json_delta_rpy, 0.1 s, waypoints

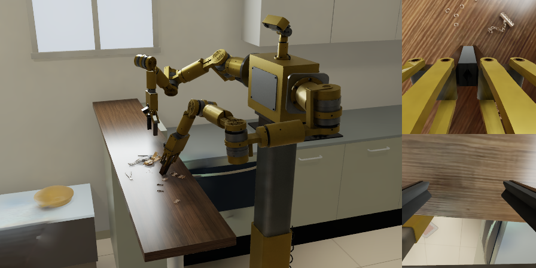R 433 -454 44, 2 1 -100, 5 -100 -1, 91. L 492 -31 18, 23 -42 -88, -87 -49 0, 0. Camera 946 1674 835, -33 -88 -34, -94 35 0

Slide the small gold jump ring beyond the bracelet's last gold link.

{"right": {"position": {"x": 0.2, "y": -0.2, "z": 0.1}, "rotation": {"roll": -0.1, "pitch": -0.1, "yaw": 0.0}}, "left": {"position": {"x": -4.0, "y": 6.4, "z": -0.9}, "rotation": {"roll": 0.3, "pitch": 0.4, "yaw": 0.1}}}
